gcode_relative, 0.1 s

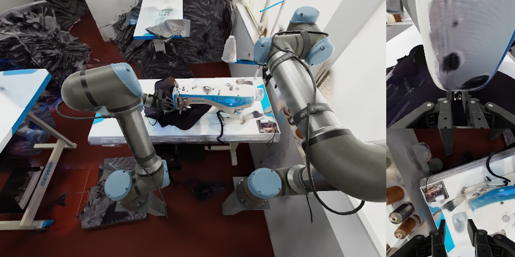R 432 -390 332, 0 0 -100, 30 95 0, 39. L 529 94 36, 3 -88 -47, -100 -4 0, 20. Camera -172 -19 928, 52 1 -85, -1 -100 -2

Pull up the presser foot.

T1 G91 G1 X0.0 Y0.0 Z0.0 A0.0 B0.0 C0.0 S39.8
T2 G91 G1 X-0.3 Y-0.9 Z-0.2 A0.0 B0.0 C0.0 S21.0
